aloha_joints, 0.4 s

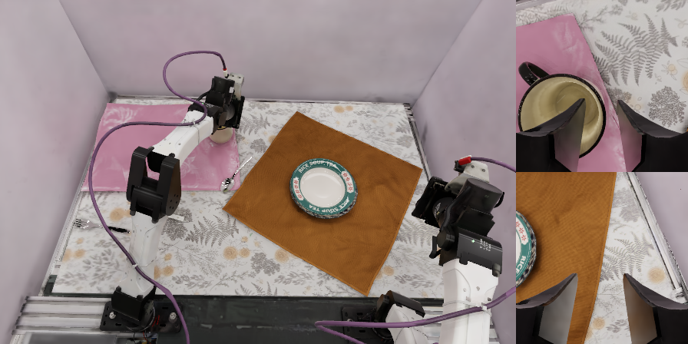R joints -22 47 48 -38 -1 0, 241 -398 201, 75 -29 -59, -36 -93 0, 49. L joints -19 136 118 -24 -4 -3, 591 115 91, 73 -17 -66, -24 -97 -1, 35. Camera -96 28 878, 52 -1 -85, 2 -100 2
[-0.339, 2.373, 2.063, -0.416, -0.070, -0.051, 0.38, -0.382, 0.818, 0.842, -0.658, -0.012, 0.002, 0.53]

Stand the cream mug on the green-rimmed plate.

[-0.338, 2.380, 2.014, -0.360, -0.070, -0.048, 0.39, -0.382, 0.818, 0.842, -0.658, -0.012, 0.002, 0.53]
